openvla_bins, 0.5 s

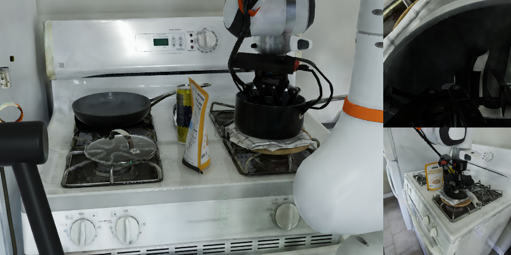R 187 -16 1191, 2 94 34, -89 -14 43, 27. Camera 494, 0 -93 -36

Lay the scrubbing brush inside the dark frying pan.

128 130 129 127 129 129 0
